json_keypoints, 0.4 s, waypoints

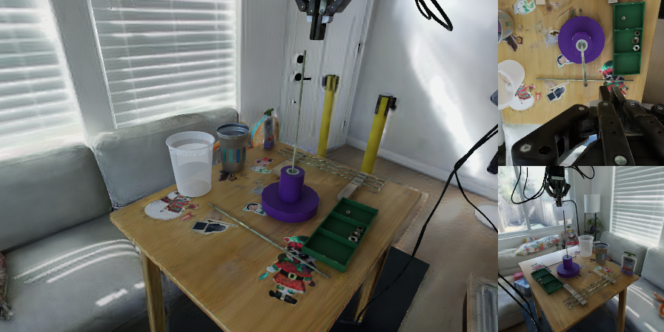R 542 -17 386, 1 2 -100, -98 22 0, 7. Camera 380 534 424, 41 -77 -48, -88 -48 2
{"arm": {"points": [540.7, -19.1, 506.1, 555.1, -19.5, 386.2, 528.4, -13.6, 386.1]}}

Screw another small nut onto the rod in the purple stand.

{"arm": {"points": [559.9, -18.0, 501.0, 569.3, -20.4, 381.0, 549.7, -16.6, 381.1]}}
